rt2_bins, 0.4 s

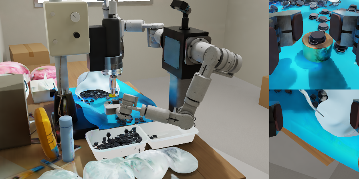R 341 -423 291, 1 3 -100, 67 -74 -1, 101. L 447 -125 52, -12 -97 -23, -99 13 -4, 49. Camera 945 1676 831, -32 -88 -34, -94 34 0

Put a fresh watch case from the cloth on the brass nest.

0 128 128 128 128 128 128 0 133 157 151 162 124 129 18
